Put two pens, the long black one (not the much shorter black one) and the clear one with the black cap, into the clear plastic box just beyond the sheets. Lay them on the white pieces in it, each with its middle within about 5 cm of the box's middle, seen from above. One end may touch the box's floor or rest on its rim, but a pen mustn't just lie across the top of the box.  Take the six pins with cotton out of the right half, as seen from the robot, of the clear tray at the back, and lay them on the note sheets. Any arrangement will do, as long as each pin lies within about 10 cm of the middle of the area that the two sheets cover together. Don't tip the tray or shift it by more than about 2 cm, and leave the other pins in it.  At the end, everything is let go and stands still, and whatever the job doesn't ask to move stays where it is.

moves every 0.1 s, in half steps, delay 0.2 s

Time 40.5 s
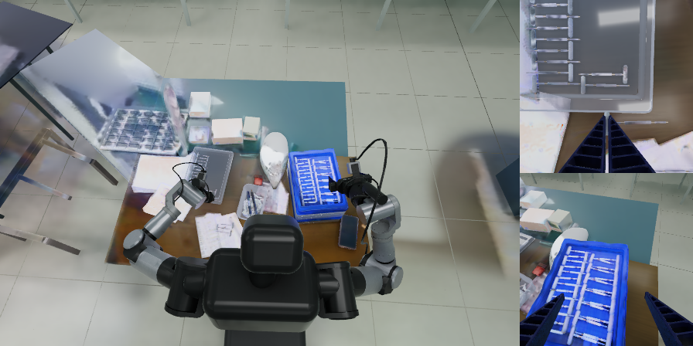C563 R583770391480557580597501525104e607773294 L433836387505593537599500486005e394764310

L546508364e487524417
L545528378
L542546394
L526548435
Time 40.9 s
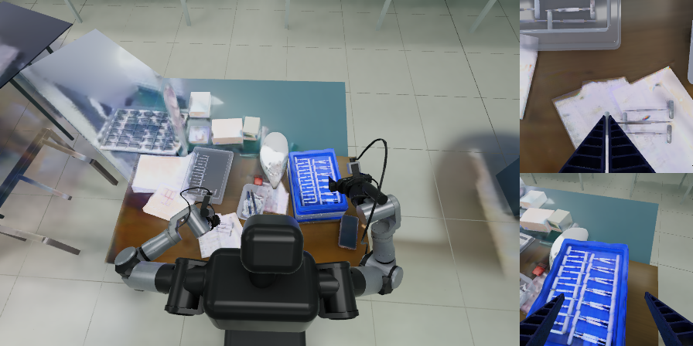C563 R583770391480557580597501525104e607773294 L440837363504593537599501485005e390766296

L513542475
L500522498
L500508498
hold
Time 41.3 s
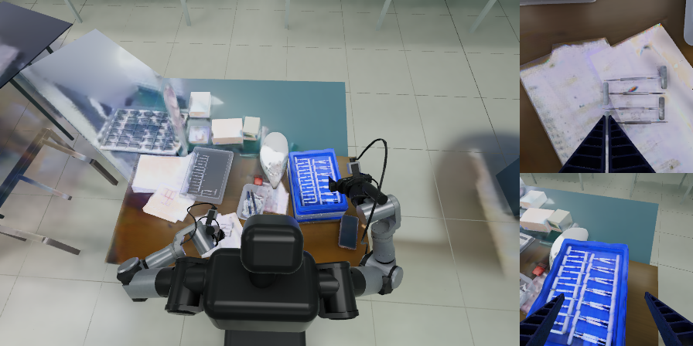C563 R583770391480557580597501525104e607773294 L446846349506593537599500484005e391771287

hold
hold
hold
L502496502502502500514
L502494502502502500513
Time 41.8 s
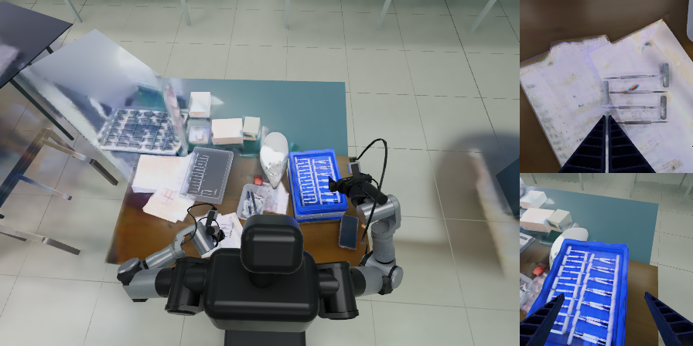C563 R583770391480557580597501525104e607773294 L446847349506593537599500484005e391771287

L502472504500502500509
L500452508
L496450564500500500500
L492460608
